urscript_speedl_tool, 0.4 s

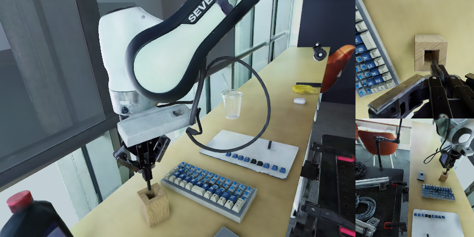R -101 320 408, -2 100 1, -84 -1 -54, 8. Camera 450, -4 41 91, 100 9 0

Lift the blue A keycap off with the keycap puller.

speedl(in_tool([0.001, -0.001, -0.125, 0.00, 0.00, 0.00]), a=5)
rq_move(255)
